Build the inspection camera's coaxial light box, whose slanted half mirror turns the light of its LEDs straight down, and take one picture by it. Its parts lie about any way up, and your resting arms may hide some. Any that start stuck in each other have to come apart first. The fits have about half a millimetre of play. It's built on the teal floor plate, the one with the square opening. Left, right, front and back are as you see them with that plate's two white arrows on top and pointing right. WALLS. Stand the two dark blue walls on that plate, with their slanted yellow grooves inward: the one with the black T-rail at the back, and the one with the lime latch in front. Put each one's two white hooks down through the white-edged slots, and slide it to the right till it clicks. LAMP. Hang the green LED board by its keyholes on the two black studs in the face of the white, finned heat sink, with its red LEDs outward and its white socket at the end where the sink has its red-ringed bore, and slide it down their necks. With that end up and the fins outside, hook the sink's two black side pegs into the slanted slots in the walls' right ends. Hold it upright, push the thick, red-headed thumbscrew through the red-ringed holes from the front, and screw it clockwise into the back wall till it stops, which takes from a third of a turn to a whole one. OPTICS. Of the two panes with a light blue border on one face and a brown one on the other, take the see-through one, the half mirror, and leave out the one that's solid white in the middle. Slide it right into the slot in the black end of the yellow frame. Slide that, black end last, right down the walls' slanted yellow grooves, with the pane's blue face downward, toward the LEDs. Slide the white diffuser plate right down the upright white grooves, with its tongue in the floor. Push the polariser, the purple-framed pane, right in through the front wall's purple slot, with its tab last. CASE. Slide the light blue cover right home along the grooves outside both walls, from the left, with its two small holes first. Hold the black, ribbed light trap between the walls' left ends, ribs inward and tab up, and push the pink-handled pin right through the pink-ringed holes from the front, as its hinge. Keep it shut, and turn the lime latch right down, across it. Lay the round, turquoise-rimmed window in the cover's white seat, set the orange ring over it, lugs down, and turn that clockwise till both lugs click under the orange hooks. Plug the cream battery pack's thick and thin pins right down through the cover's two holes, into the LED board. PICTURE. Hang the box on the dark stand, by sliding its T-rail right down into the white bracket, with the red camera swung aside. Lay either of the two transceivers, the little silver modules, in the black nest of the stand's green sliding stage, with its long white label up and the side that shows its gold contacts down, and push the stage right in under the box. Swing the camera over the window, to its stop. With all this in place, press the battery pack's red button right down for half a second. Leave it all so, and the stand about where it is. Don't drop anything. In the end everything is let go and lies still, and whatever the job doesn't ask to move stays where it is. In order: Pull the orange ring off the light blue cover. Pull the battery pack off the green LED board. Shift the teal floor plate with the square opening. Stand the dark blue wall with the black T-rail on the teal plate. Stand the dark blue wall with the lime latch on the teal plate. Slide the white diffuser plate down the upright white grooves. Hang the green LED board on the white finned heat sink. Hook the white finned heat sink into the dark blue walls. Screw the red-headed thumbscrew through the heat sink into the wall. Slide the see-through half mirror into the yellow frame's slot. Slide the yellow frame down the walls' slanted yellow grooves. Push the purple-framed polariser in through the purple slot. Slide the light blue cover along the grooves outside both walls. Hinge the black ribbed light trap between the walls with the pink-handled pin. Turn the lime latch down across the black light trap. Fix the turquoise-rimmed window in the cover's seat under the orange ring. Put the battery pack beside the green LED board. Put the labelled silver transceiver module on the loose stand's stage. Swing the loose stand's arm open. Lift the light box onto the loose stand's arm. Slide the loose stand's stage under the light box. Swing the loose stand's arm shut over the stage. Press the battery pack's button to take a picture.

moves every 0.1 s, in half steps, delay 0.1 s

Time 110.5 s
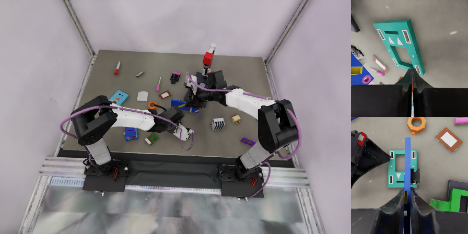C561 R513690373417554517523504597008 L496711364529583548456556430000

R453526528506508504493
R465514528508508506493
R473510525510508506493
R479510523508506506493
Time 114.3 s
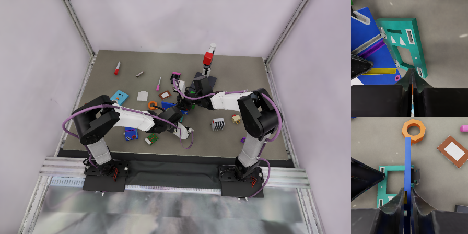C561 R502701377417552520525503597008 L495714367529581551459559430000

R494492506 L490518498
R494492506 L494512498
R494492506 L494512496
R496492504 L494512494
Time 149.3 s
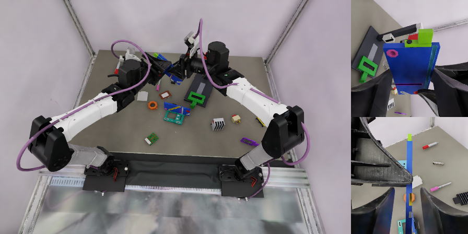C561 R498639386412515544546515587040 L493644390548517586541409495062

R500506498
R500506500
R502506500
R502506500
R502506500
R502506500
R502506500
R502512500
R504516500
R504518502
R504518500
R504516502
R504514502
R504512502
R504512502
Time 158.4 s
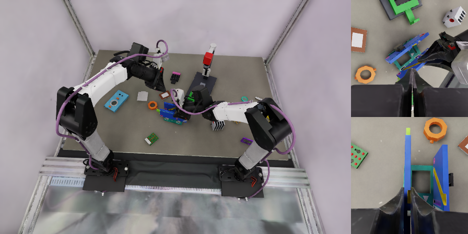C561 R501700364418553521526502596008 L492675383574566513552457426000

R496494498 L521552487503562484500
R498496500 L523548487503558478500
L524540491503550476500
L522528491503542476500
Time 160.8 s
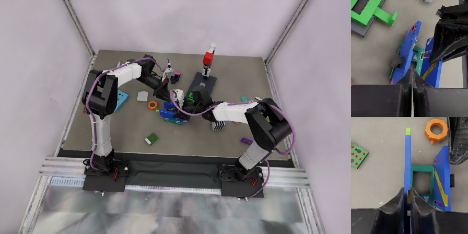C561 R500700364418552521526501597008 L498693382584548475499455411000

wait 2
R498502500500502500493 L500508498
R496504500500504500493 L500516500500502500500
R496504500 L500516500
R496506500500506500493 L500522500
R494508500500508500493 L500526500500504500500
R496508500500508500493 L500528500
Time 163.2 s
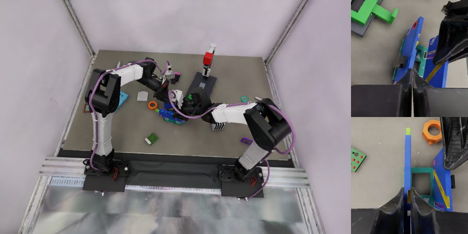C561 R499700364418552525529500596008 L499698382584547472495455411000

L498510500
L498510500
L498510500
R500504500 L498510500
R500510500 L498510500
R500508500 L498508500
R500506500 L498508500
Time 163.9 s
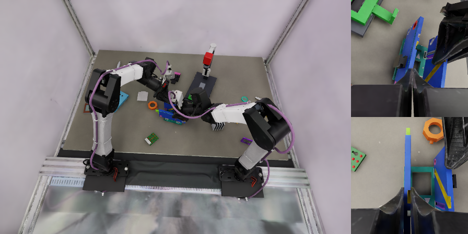C561 R499702364419553524529501596008 L499698382584547472495455411000

L498508500
R498496502 L498508500
R500496502 L498508500
R500496502 L498508500
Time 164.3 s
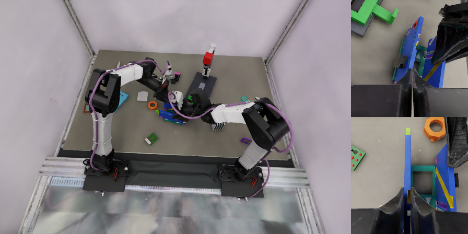C561 R499702364419553524529501596008 L499698382584547472495455411000

R498496502 L498508500
L498508500
L496508500
L496508500
L498508500
L498508500
L498508500
R500504502 L498508500
R500508502498502500493 L498506500
R500508502 L498506500
R500510500 L498508500
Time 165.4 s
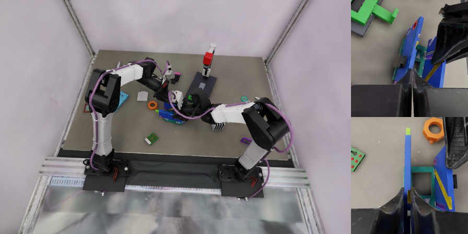C561 R499702364418552525529500596008 L499698382584547472495455411000

R502508500 L498508500
R502506500 L498508500
R502506500 L498508500
R502506500 L498508500
R502506500 L496508500
R502506498 L496506500
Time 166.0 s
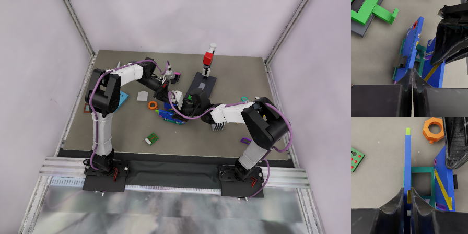C561 R499702364418552525529501596008 L499698382584547472495455411000

R502506498 L496508500
R502506498 L498508500
R502506498 L498508500
R502506498 L498508498
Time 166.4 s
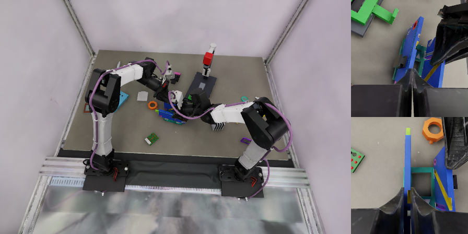C561 R499702364418552525530501595008 L499698382584547472495455411000

R502506498 L498508500
R504506498 L498508500
R504504496 L498508500
R504504494 L498508500
R504504494 L498508500
R504504494 L498506500
R504504494 L498508500
R504504494 L498508500
R504504494 L498508500
R504504494 L498508500
R504504494 L498508500
R504504494 L496508500
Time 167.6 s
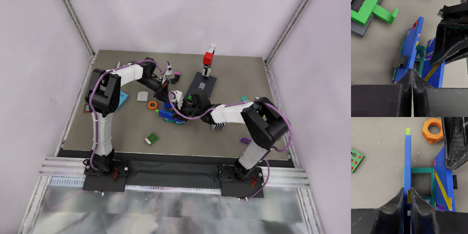C561 R499702364418551525530501595008 L499698382584547472495455411000

R504504494 L496508500
R504504494 L498508500
R504504496 L498508500
R504504496 L498508500
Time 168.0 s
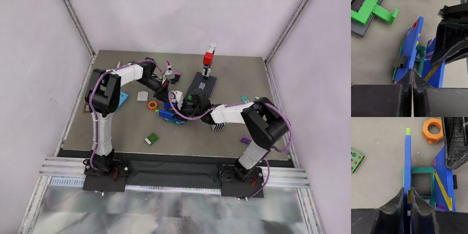C561 R499702364418551526530500595008 L499698382584547472495455411000

R502504496 L498506500
R502504496 L498508500
R504504494 L498508500
R502504494 L498508500
R502500494 L498506500
R500498494 L496508500
R500496494 L496508500
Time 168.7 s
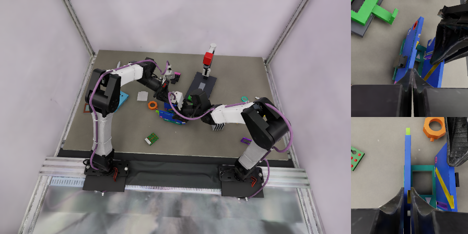C561 R499703364419553525530501595008 L499698382584546472495455411000

R500498494 L496506500
R500498494 L498506500
R500498494 L498506500
R500498494 L498506500
R500498496 L496506500
R498498496 L496506500
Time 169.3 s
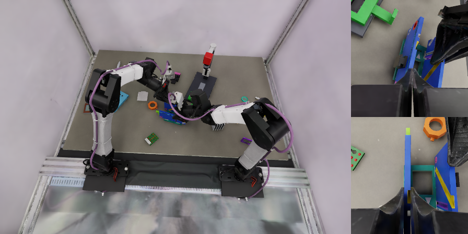C561 R500703363419553526530500595008 L499698381584546472495455411000

R498498498 L496506500
R498498498 L496506500
R498496498 L496506500
R498498498 L496506500
R498498498 L496506500
L496506500
R498502498498498498493 L496506500
R498506498 L496506500
R498510500498498494493 L496506500
R498512500498498492493 L496506500
R498516502496498492493 L496506500
R498518504496498490493 L496506500
R498518504496498492493 L496506500
R498518504498500492493 L496506500
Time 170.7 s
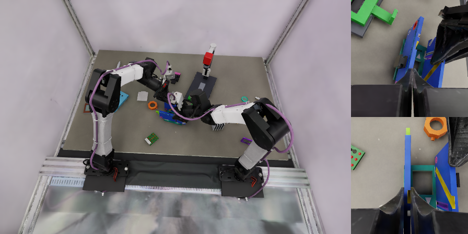C561 R499703363420554525530500595008 L499698381584546472495455411000

R502518502498500494493 L496506500
R504518502498500494493 L496506500
R508518500498500494493 L496506500
R512518497498500494493 L496506500
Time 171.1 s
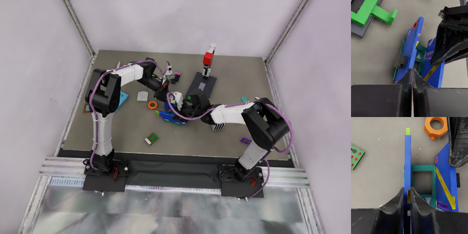C561 R499703363420554525530500595008 L499698381584546472495455411000

R516518497498500494493 L496506500
R518518495498498494493 L496506500
R522518495496498494493 L496506500
R524518493496500494493 L496506500
R522518493496500494493 L496506500
R518518493496500494493 L496506500
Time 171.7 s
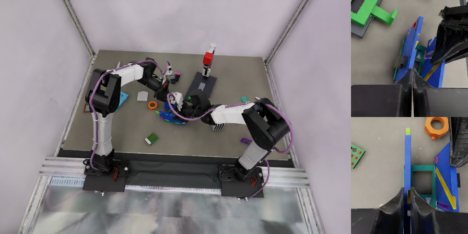C561 R500703363420554525529499596008 L499698381584546472495455411000

R516516495496500494493 L494506502
R516518497496500494493 L494506502
R516516497496500494493 L494506502
R516516497496500494493 L494506502
R514516497496500494493 L494506502
R514516497494500496493 L494506502
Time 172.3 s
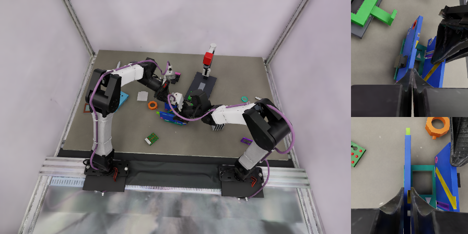C561 R500703362419554524528499596008 L499698381584546472495455411000

R512516497494502496493 L494506502
R512516497496502494493 L494506502
R510516498496504494493 L494506502
R510516498496504494493 L494506502
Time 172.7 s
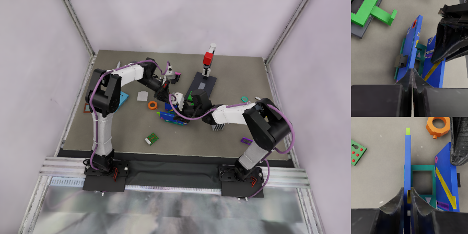C561 R501703362419554523527500596008 L499698381584546472495455411000

R508514498496504494493 L494506502
R508514498496504494493 L494506502
R508514498496504494493 L494506502
R508514496496502496493 L494506502
R508514496496502496493 L494506502
R508512496496502496493 L494506502
R508512496496502496493 L494506502
R506512496 L494506502
R508512496496502496493 L494506502
R508512496496502496493 L494506502
R506512496 L494506502
R506512496 L494506502
R504514498496502494493 L494508502
R502518500494500492493 L494512502
R500520502494500490493 L494512502
R498522502493498488493 L494512502
R498520502494498490493 L494512502
R494512504498498494493 L494512502
R498512502 L494512502
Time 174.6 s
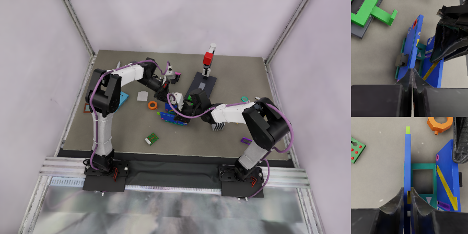C561 R501704362421557522528501596008 L499698381584546472494455411000

R502512502 L492510502
R504512500 L494510502
R508512500 L494510502
R510512498 L494510502
R514512497 L494510502
R516512495 L494510502
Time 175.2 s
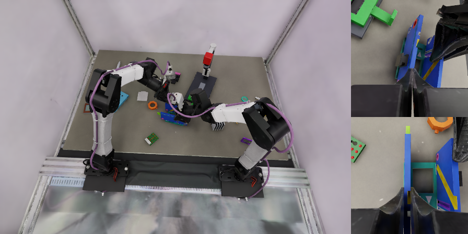C561 R502704362421557522527502596008 L499698381584546472494455411000

R518512495 L494510502
R514512497 L494510502
R508510498 L492512500
R506510500 L492512502
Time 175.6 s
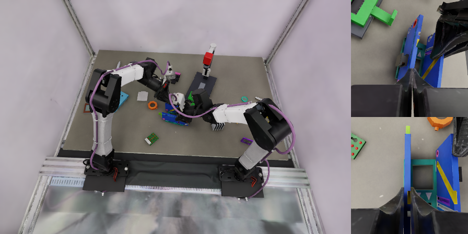C561 R503704362421557522527502596008 L499698381584546472494455411000

R508510500 L494510502
R506510500 L492510502
R506512498 L494510502
R506512498 L492512502
R508512500 L494510502
R506512498 L494510502
R506510498 L494510502
R508512498 L492510502
R508510500 L494510500
R506510500 L494510502
R506512498500498496520 L492510502
R506510498500498496520 L494510502
R506510500500498498518 L494510500
R473468527517494513500 L492510502
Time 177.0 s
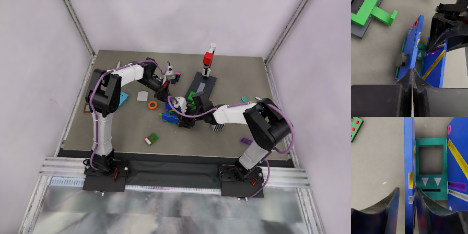C561 R509712357428567517530509595027 L499698381584546472494455411000

R462454536521494517500 L492510500
R464454534521494517500 L492510500
R464456536521494517500 L492512500
R466456534521496517500 L494510500
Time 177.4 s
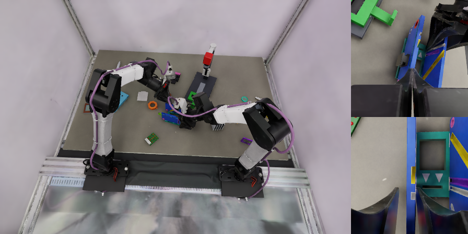C561 R509712357427567517530508595027 L499698381584546472494455411000

R468456534521496517500 L494510500
R471458531519498515500 L492510500
R475462529517498513500 L492510500
R481470523515500511500 L494510500
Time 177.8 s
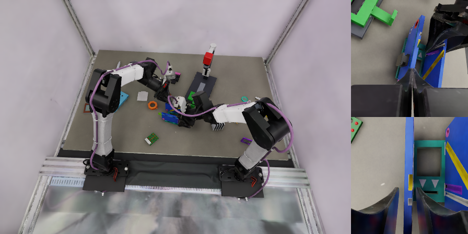C561 R507709360425563519528506596027 L499698381584546472494455411000

R489480515510500508500 L492510500
R494490506506500504500 L492510500
R498496500 L492510500
R502498498 L494510500
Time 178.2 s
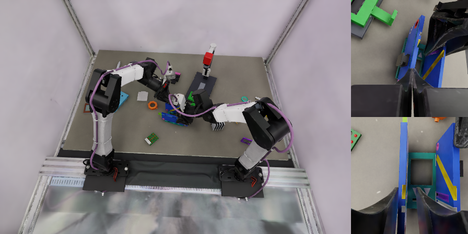C561 R505707362423560521528502596027 L499698381584546472494455411000

R502500496 L494510500
R502500496 L492510500
R502500496 L492510500
R504500496 L492510500
R504502496 L492510500
R504502496 L494510500
R504506496 L492512500
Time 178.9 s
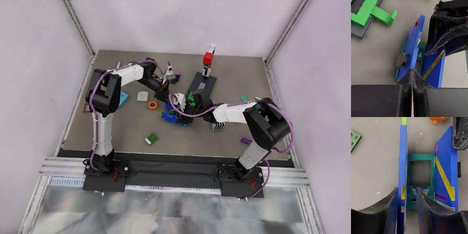C561 R505706362422559522528501596027 L499698381584546472494455411000

R504506496 L492510500
R504506496 L492510500
R504506496 L492492500498498504540
R502506496 L492474500498498504540
R502486498 L478462505500498504540
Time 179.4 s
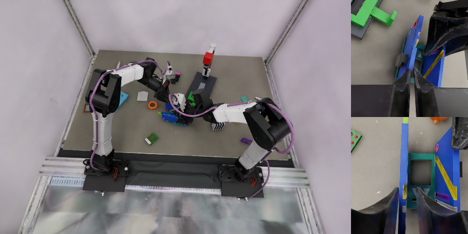C561 R505706362423560521528502596027 L500697382585545472494457410037

R500464498 L464460506498496508540
R498444502500500502500 L464436508494496500537
R492428510504500504500 L467420516494492496524
R487416519510502508500 L475424519492488502500
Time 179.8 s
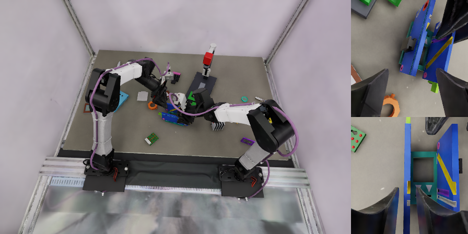C561 R506701362423560521528502596027 L492700385578558475504456410078

R487416521514502507500 L477438513486484509500
R487412523518502509500 L484444509485480513500
R485404529523502511500 L486446509485476513500
R486402533527504511500 L488446509484474511500
